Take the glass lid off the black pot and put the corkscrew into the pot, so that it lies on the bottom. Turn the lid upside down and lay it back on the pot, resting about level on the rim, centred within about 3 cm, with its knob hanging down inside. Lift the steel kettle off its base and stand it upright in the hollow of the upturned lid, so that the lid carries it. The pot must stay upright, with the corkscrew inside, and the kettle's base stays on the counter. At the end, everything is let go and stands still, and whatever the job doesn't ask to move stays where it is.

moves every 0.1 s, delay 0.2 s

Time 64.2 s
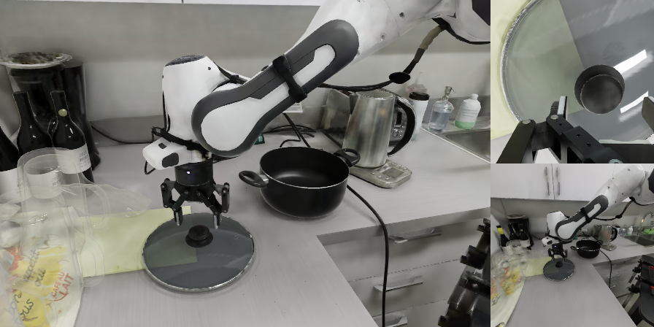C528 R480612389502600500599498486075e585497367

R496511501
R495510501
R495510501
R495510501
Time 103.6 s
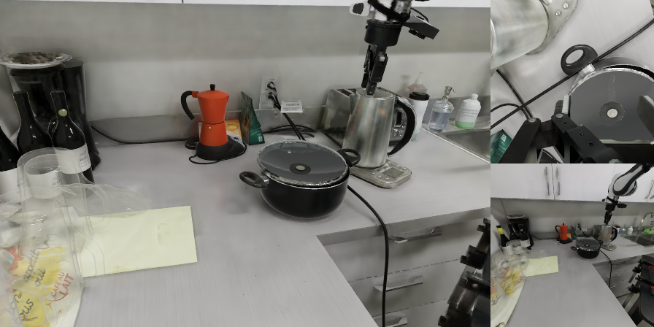C528 R583554457497600507482506402069e645443360

R528505518498501503500
R530506518500501504508
R531507517501501506508
R537508518503501507507
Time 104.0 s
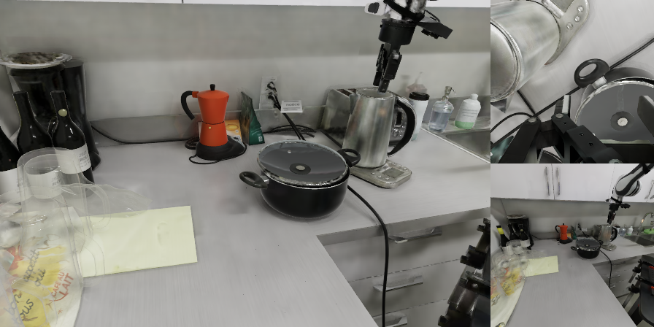C528 R592554463494600507481505402070e647443361

R531508513502501506500
R533507513502500506500
R533507514501500507500
R537507517501500509500
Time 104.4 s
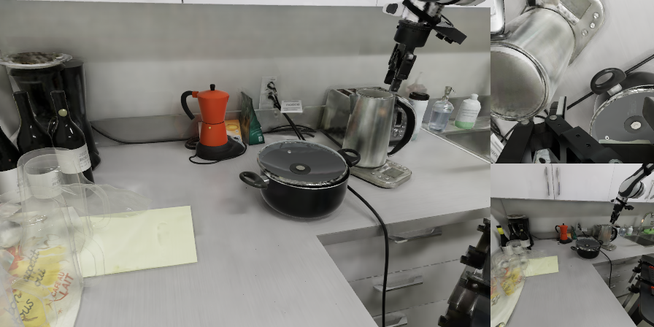C528 R602556469486599510479507402077e649443361

R530506513500500507500
R530508516500500507500
R528509519499500508500
R531511524499499510500
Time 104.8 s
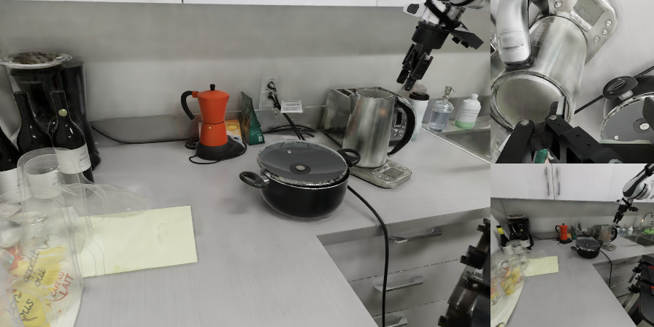C528 R613556474478597512478507403077e652443362

R524511522498499508500
R521513527497499508500
R515513528497499509500
R511513528496498509500
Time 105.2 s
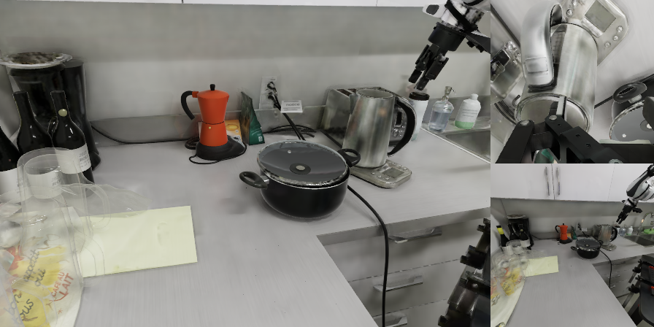C528 R623556479471595514477507403077e654444365

R511513526496498508500
R508512522496498507500
R504511520496498506500
R501510517496498505500
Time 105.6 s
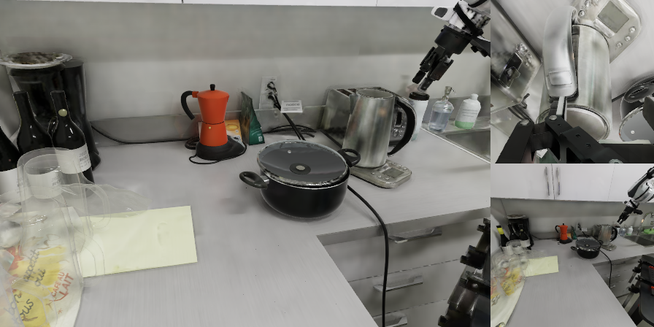C528 R627558486464592514476505403077e656446371

R500510515496498505500
R500510513496498505500
R500510512496498505500e500511520
R501510512496498504500e499511520
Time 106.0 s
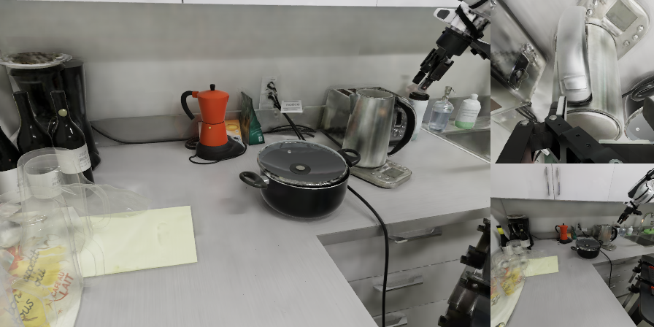C528 R629559490461591513476504403077e658448374

R500509512497498504500
R497509509497498503500
R495509506497498502500
R494509504496498501500
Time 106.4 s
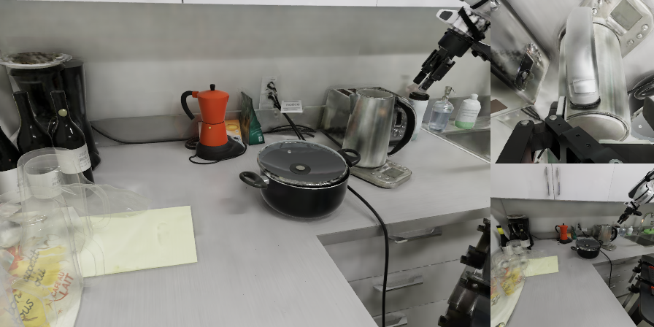C528 R631559492459590513476503403077e658449377

R494508503496498501500
R495508502496498501500
R496508502496499501500
R497507503497499501500
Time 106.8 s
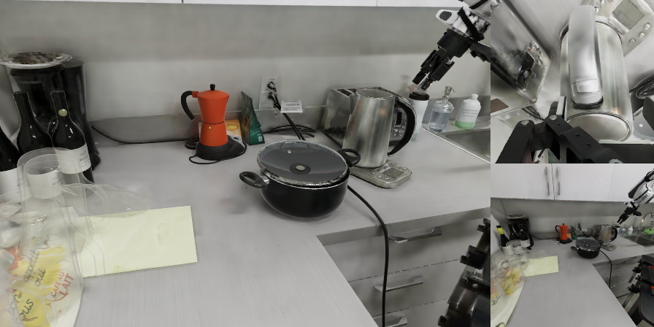C528 R630560492458590512477503403077e658450378

R497506503
R498503502
hold
hold
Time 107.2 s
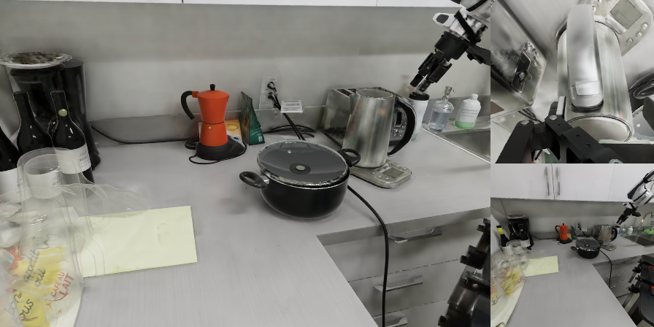C528 R629562493457590510478500402077e658451380

R501498499
R501498498
R501498498
R500498498
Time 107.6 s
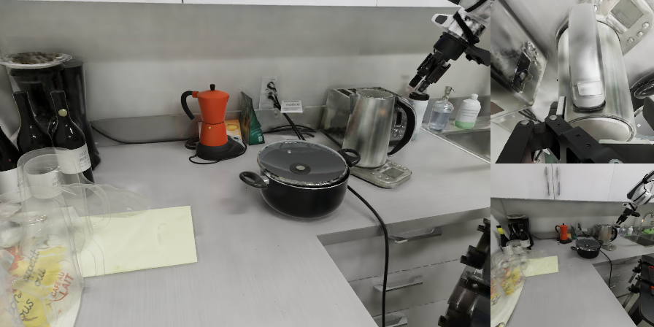C528 R629562494457590509478500402077e658452381

R500498498
R500498498
R500498498
R500498498
R499504501500498502500
R498509504501496504500
R496519510502492508494
R494529517503489511494
R490537519502490510491
R487541519502492507500
R487532516501494505500
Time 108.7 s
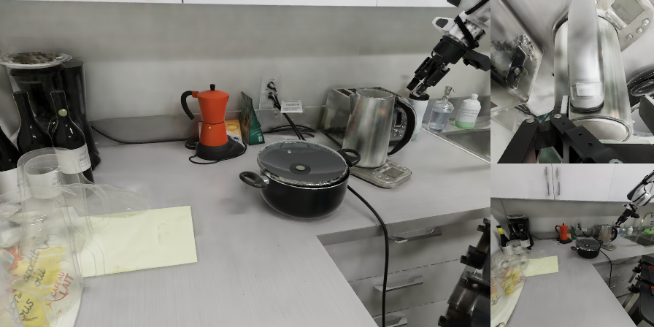C528 R628566494450586507485499401071e659454384

R485527513502496503500
R486522512502497502500
R488520511503498501500
R491517511503498500500
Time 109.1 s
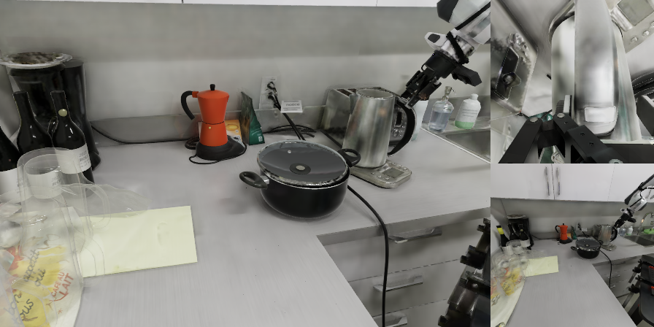C528 R624574496447585503489497401067e660459390

R491516510503499500500
R491515510503499500500
R491515510503499500500
R491515510503499500500
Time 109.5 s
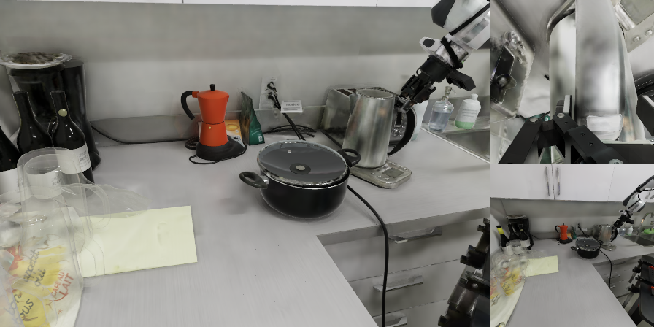C528 R622577496447585503490497401067e659461392

R493513510503499500500
R492511510503499500500
R491510510503499500500
R491509510503499500500
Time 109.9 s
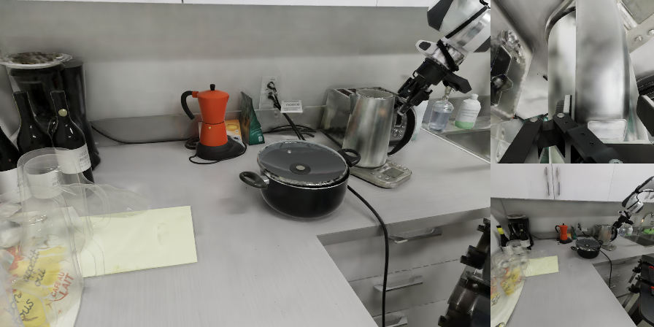C528 R620579496447585503490497401067e659462393

R493509510503500500500
R495508509503500500500
R497508509
R498507509
